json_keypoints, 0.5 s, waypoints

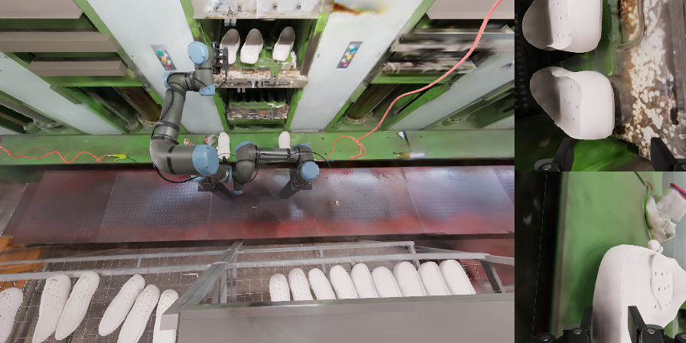R 310 312 43, 80 24 -56, 56 6 83, 33. L 586 192 812, 78 -12 -62, -61 10 -79, 69. Camera -302 -1 1396, 32 -1 -95, -2 -100 1
{"right": {"points": [214.9, 282.7, 109.7, 295.5, 310.0, 21.0, 325.1, 313.2, 64.7]}, "left": {"points": [492.4, 207.0, 886.0, 558.5, 196.6, 777.0, 612.6, 188.2, 846.6]}}

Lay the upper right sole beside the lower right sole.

{"right": {"points": [209.8, 278.3, 115.7, 286.1, 306.8, 21.3, 323.9, 310.8, 77.3]}, "left": {"points": [568.4, 196.5, 849.7, 634.9, 186.0, 741.1, 688.6, 177.5, 810.5]}}
